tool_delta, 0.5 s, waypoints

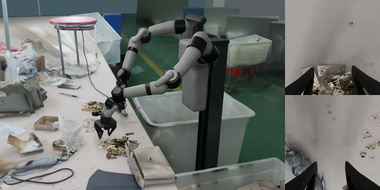R -162 782 1841, -7 99 15, -93 -1 -35, 41. L -203 798 1554, -12 98 16, 78 0 63, 55. Camera 828, 0 34 94, 100 0 0

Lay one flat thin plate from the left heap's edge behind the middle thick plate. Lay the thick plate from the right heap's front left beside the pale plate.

R394566518498504499492 L500500500500500500499
